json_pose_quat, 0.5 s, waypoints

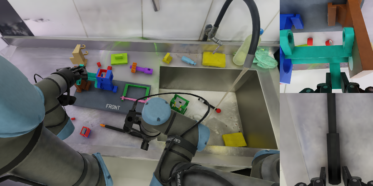R 268 28 267, 3 11 -99, 98 -21 0, 30. L 513 333 400, 80 -8 -59, 10 99 1, 18. Camera 73 10 1020, 47 8 -88, 9 -100 -4
{"right": {"position": [0.268, 0.028, 0.267], "rotation": [0.034, -0.775, -0.629, -0.045], "gripper": 0.030}, "left": {"position": [0.513, 0.333, 0.400], "rotation": [0.452, 0.047, 0.890, -0.021], "gripper": 0.018}}

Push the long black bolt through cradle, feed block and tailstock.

{"right": {"position": [0.268, 0.029, 0.264], "rotation": [0.035, -0.775, -0.629, -0.046], "gripper": 0.000}, "left": {"rotation": [0.452, 0.046, 0.891, -0.020], "gripper": 0.000}}
